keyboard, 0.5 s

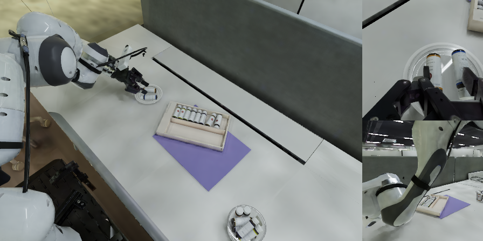R -169 790 806, 76 65 -4, -5 0 -100, 44. Camera 833, 0 79 61, 100 0 0

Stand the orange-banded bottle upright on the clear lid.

> a6 f2 w7 x12
